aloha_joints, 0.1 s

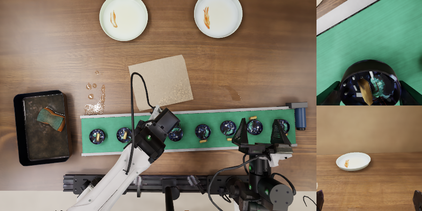R joints -8 1 0 -2 -6 1, 246 -265 186, 100 -4 -5, -4 -100 -1, 94. L joints -44 96 57 -52 -1 -19, 196 62 45, -2 1 -100, -40 -92 -1, 56. Camera 288 32 749, 1 0 -100, 0 -100 0
[-0.765, 1.684, 0.992, -0.904, -0.011, -0.335, 0.59, -0.131, 0.024, 0.007, -0.026, -0.100, 0.018, 1.00]

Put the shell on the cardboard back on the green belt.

[-0.764, 1.682, 0.986, -0.893, -0.010, -0.355, 0.48, -0.131, 0.024, 0.007, -0.026, -0.100, 0.018, 1.00]
